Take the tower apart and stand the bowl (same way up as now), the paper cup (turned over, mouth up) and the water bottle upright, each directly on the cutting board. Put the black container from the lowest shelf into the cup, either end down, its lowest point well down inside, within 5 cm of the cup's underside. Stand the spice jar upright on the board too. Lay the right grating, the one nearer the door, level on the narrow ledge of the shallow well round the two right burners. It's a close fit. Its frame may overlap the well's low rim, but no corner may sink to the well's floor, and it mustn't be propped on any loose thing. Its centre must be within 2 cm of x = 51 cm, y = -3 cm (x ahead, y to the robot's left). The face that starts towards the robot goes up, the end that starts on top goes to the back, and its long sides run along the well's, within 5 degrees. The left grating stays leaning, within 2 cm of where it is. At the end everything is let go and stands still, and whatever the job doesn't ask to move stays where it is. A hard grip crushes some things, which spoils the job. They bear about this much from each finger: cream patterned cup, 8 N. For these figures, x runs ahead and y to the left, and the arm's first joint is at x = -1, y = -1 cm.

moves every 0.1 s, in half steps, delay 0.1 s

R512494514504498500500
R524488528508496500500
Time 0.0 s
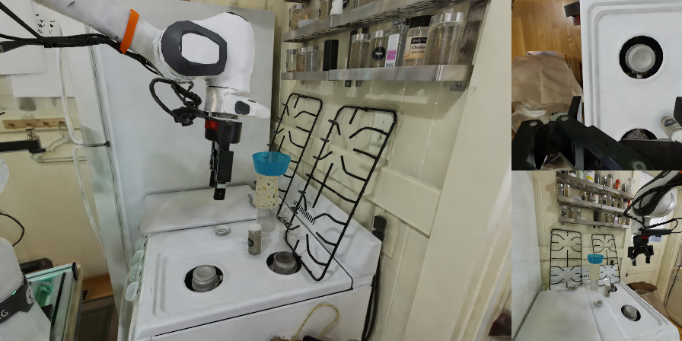C519 R482563375487598486473511596087e384464338

R553472559516492498487
R579460591526488498487
R600450612532486498480
R612448622534484497490
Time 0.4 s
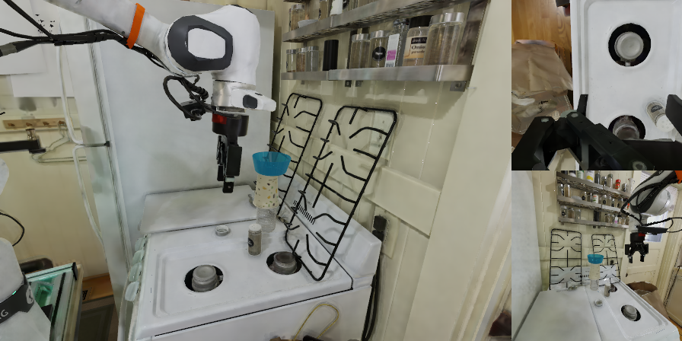C519 R487559382490599493471504596074e387464339

R618452624532484500482
R622456624530482500490
R624466626528480502482
R624474628524480504491
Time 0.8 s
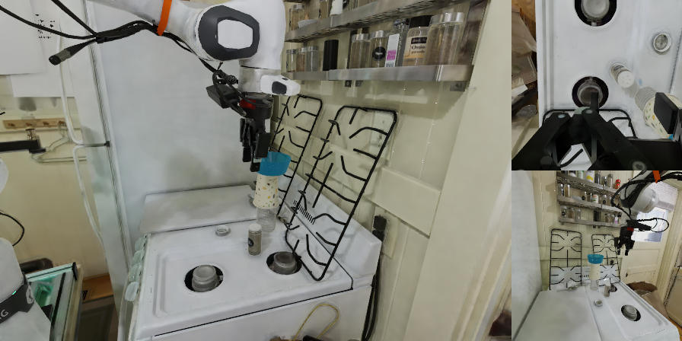C519 R502552399492599508464490593055e399466344

R620484624520478506483
R614490622516478508491
R594494601512480508491
R573496579510484506500
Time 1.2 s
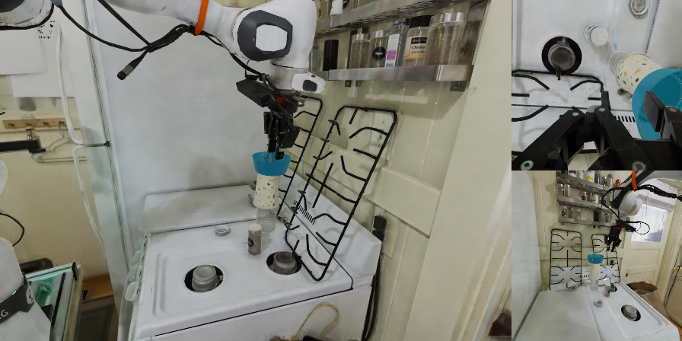C519 R517549416491598517456481587037e414472352

R547494549506490506500
R526490530504492504500
R512488516504494504500
R504486512502496504500
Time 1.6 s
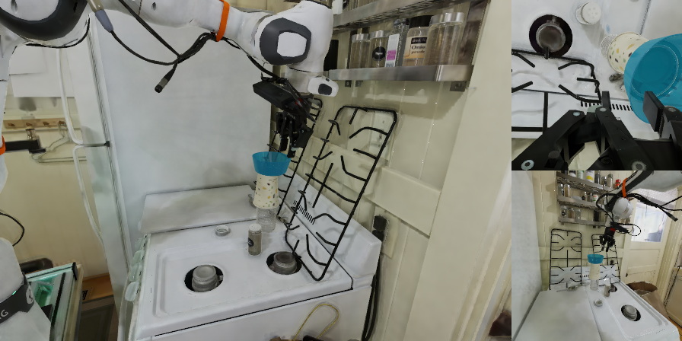C519 R525550423489598519452478585036e424477357

R500488508
R500492508
R502496506
R502500504
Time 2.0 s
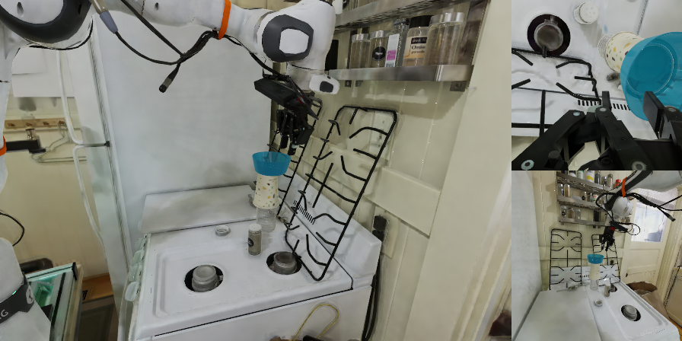C519 R525549423488597519452477584036e425478357

hold
hold
hold
hold
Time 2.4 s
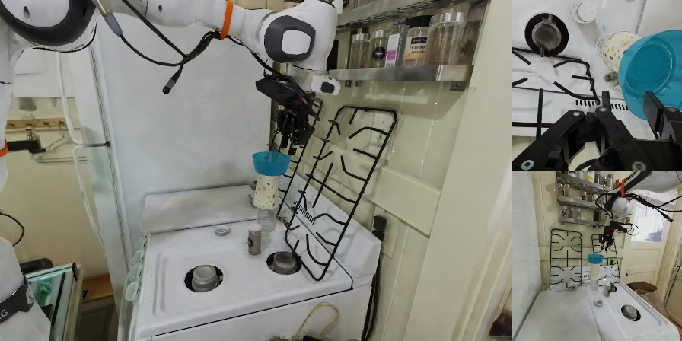C519 R525549424487597519451477584036e425479358

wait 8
R494508502
R490518504
R484542510
R476564516
R478574520
R482576520
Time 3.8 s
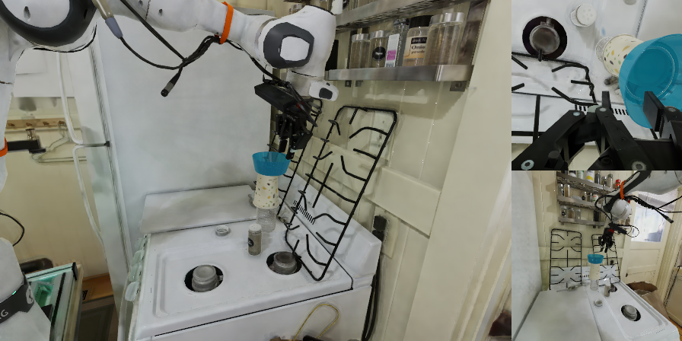C519 R523555425485597519452476584036e425479358

R488560516
R492546512
R496528508
R498516508
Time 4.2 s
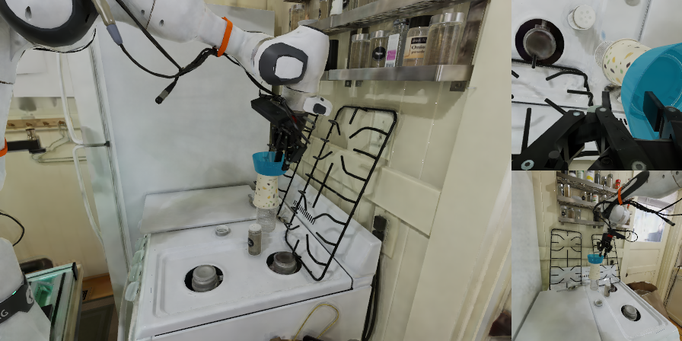C519 R521562426485597518452477584036e425479359

R500510508
R500508508
R500508508504500496464
R500508508504500496464
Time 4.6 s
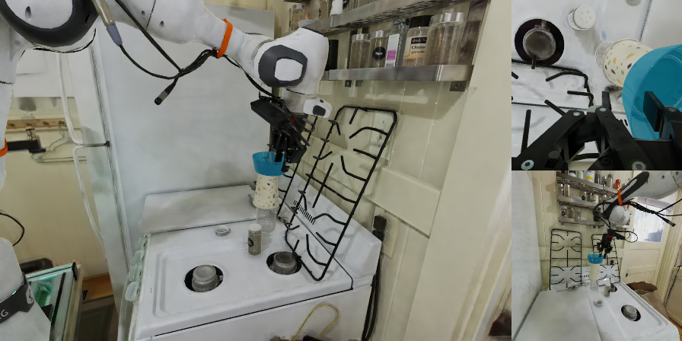C519 R521562426485597519452477584035e425479359

R498508506502500496466
R496504502500500498476
R496500498500500498485
R498496496500500498495
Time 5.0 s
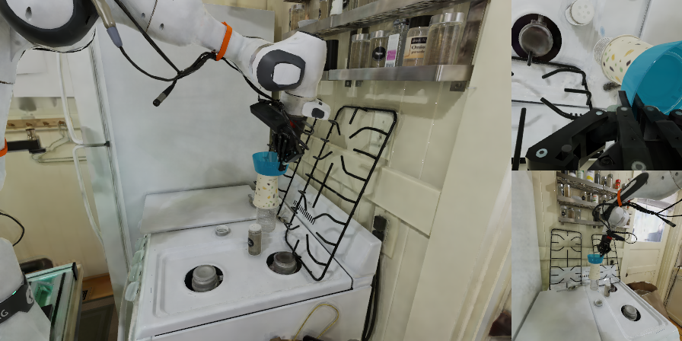C519 R522564428487597520451476584003e425479359

R498494494
R498494494
R500496496
hold
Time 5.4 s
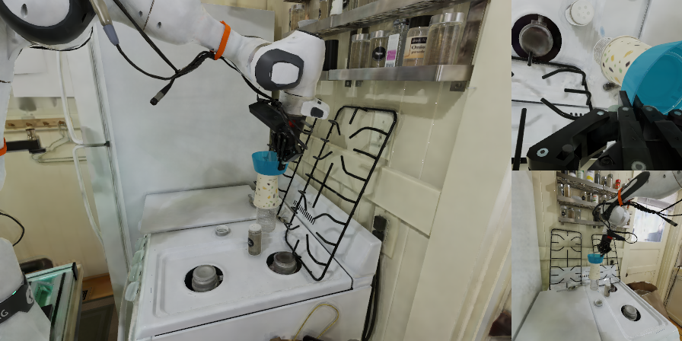C519 R521563427487597520451476584003e424478358

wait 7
R502490500
R502478500
R498452502
R496428504
R454436529498496502497
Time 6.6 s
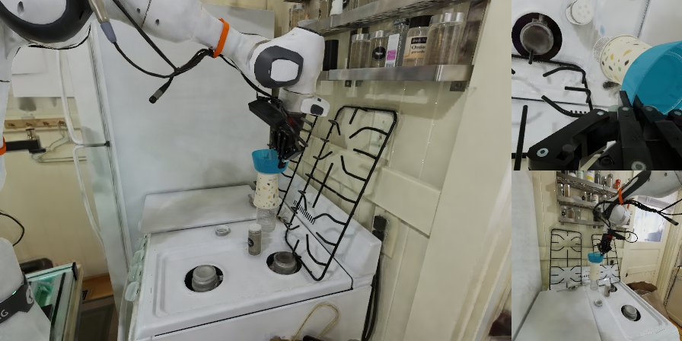C519 R521561427488597520451477584003e423478358

R415456553498494504497
R381482576496494504497
R357502586496494504497
R353518584496494502497
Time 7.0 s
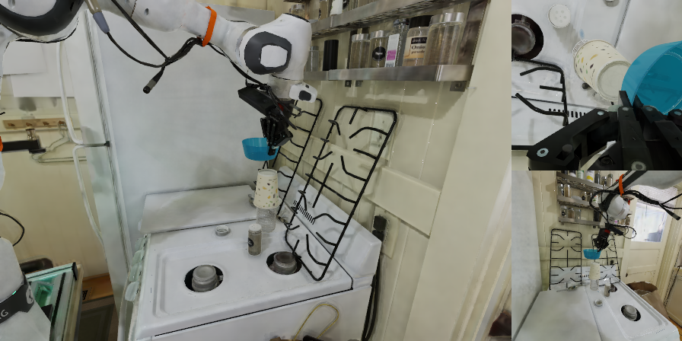C519 R508555438486597520446475580003e417475358

R357526578496496500497
R365540570496498500497
R371552566496498500497
R379568564498498500497
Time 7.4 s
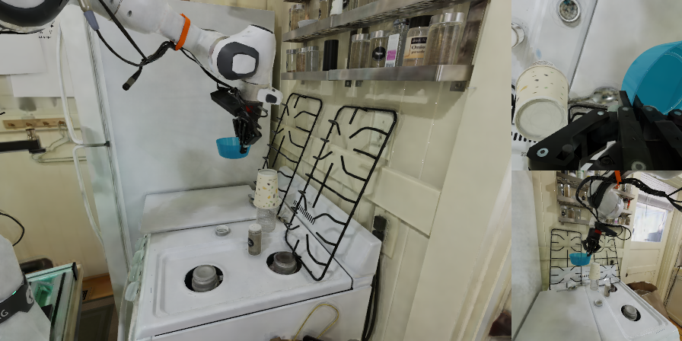C519 R487560452485597519441476577003e411472360

R383580564
R385586564498500498497
R385586566
R387586568498500500497
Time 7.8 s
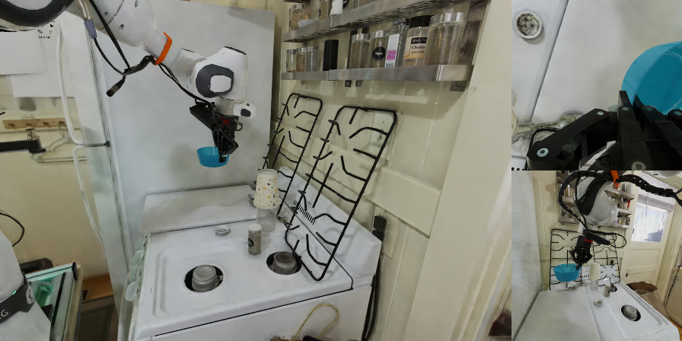C519 R471571462484597518439476575003e407472362

R391588572498500500497
R407596565
R423604559498502500497
R453614541
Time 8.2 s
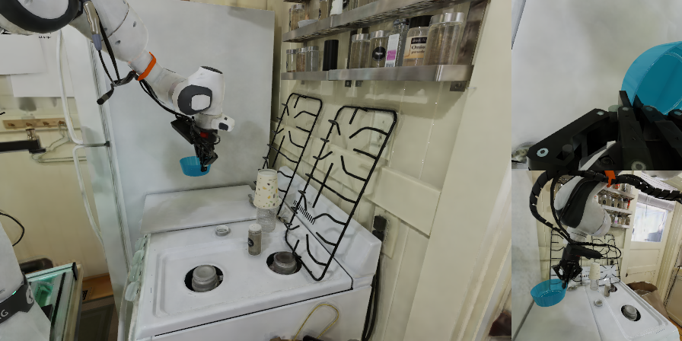C519 R454584472484597518436476573003e406473367

R476622528
R496614516
R504606512498506502497
R506580510
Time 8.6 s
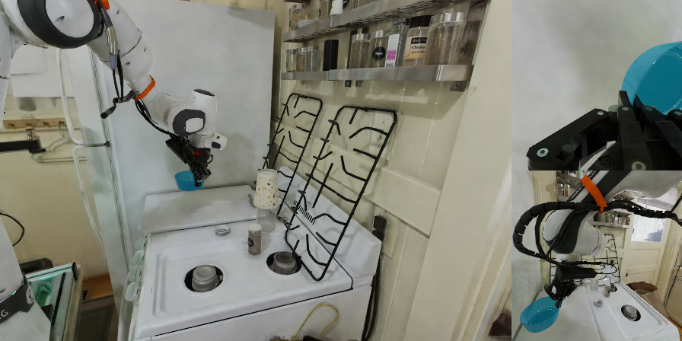C519 R448601475484597517436477573003e410477373

R504558510
R504536510
R504522510
R504514510
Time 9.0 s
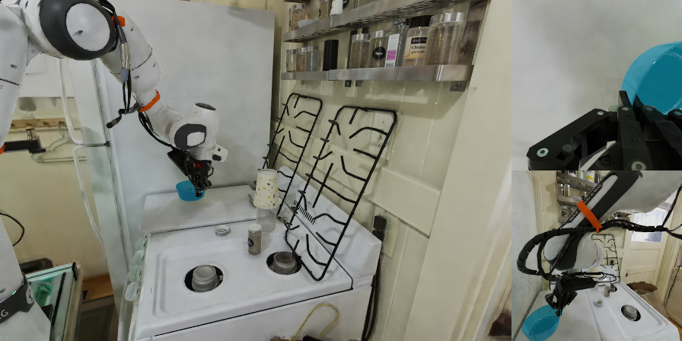C519 R448610475484597517437477574003e413481376

R504508510
R504508510
R502506510
R502506510
R502506510
R504506510
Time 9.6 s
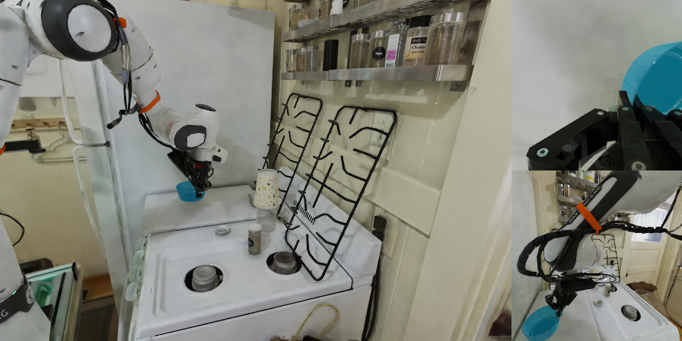C519 R448610475484597517437477574003e413481377

R506506508
R506504506
R506502504
R504500504
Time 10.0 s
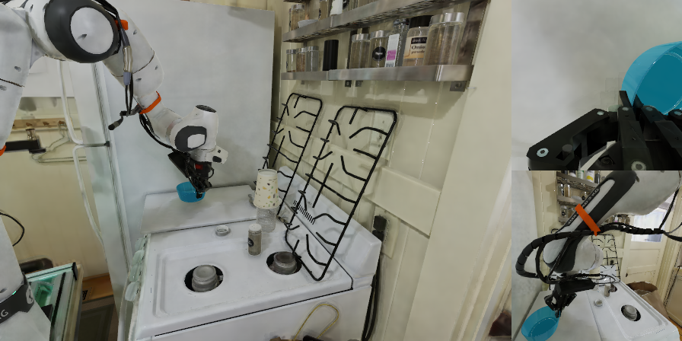C519 R449611476484597517437477574003e414482378

hold
hold
hold
R498498496
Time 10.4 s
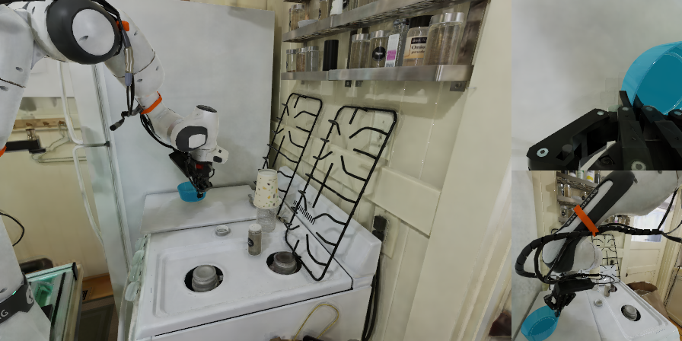C519 R449611477484597517438477574003e414482378

R498498496
R498498496
R498498496
R498498496
R498498496
R498498496
R498498496
R498498496
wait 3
R500498498500500500523
R500498498500500500523
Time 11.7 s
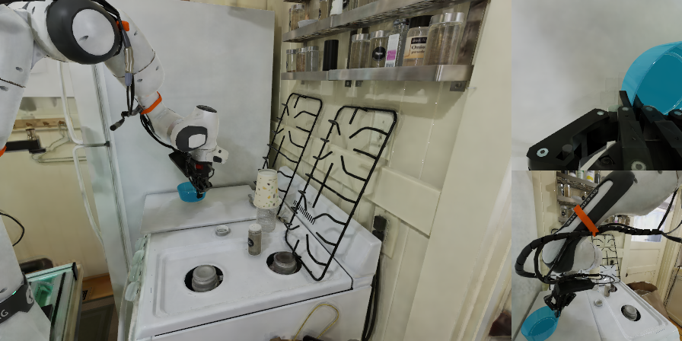C519 R449611476484597517437477574004e414482378

R500498498500500500521
R500498498500500500512
hold
hold
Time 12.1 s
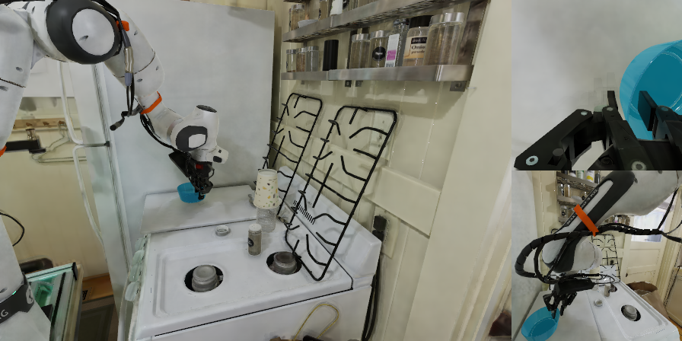C519 R449611476484597517437477574026e414482378

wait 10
R502484496
R504468492
R512432484
R516402478
R531398452504496492505
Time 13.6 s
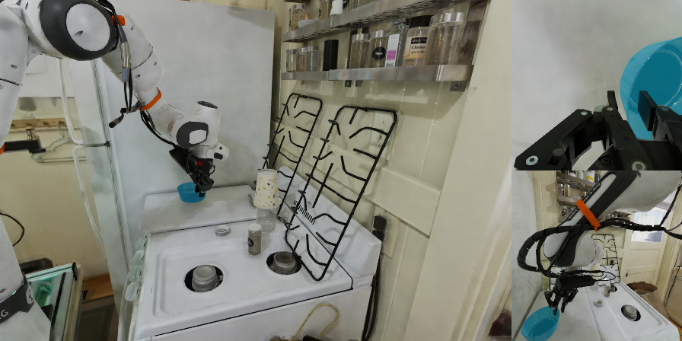C519 R451605475484597516438477575026e412479374

R541406429506494486505
R554436397506488480513
R564460371506486474509
R574476359508484470515
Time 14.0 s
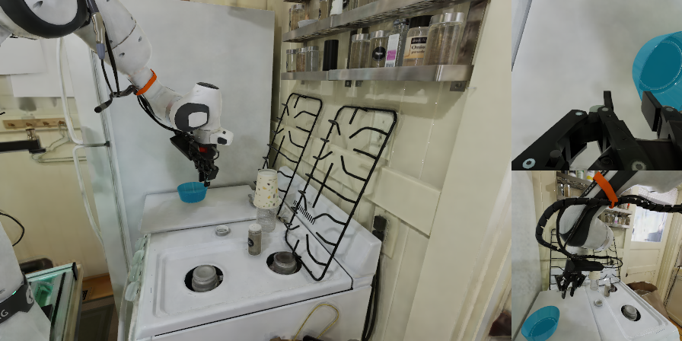C519 R459592463491598518435481573040e406472365

R578480357509482466507
R578480357509482464514
R576478359509482462508
R576478363509480464515
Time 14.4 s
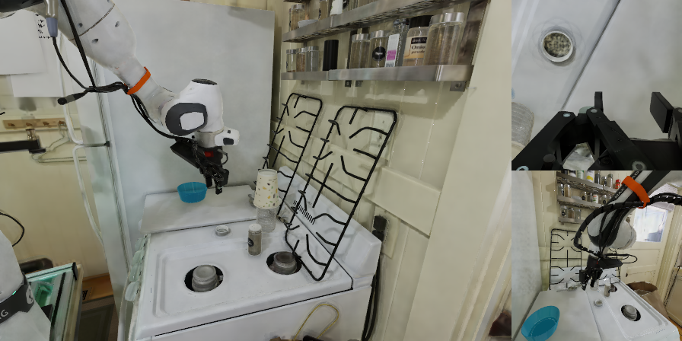C519 R470590444502598520429487569052e400468356

R578478367509480464508
R586490379508476470509
R594502389508474476500
R603520408508470484500
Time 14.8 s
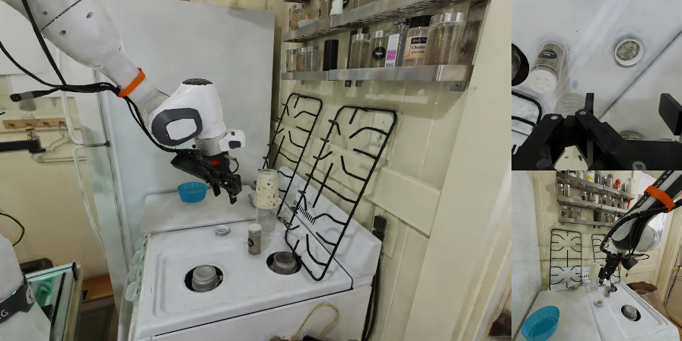C519 R483589423515596524422497562065e395465348

R613534422506466488500
R599536450504472492500
R588536475502476494500
R562526501502484496500
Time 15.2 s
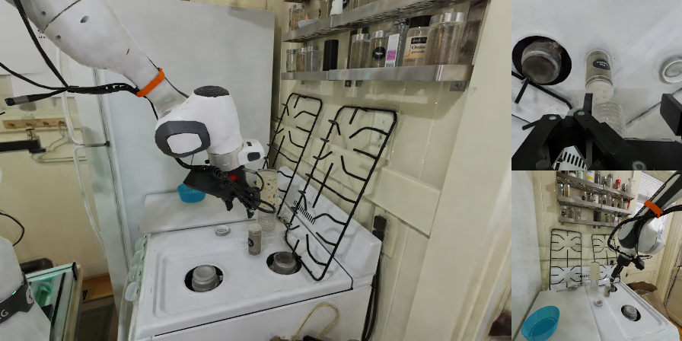C519 R495592408516595527414499551066e399466347

R542518515502488498500
R528508522504492498500
R524504520504494498500
R520502518504496498500
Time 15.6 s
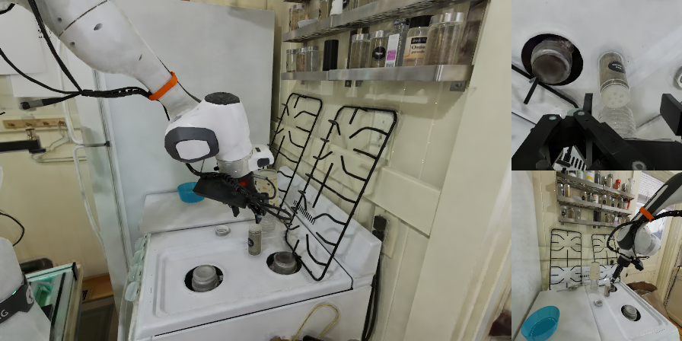C519 R499594407515595528412500548066e403467349

R520502518
R518504516
R512506512
R506504508
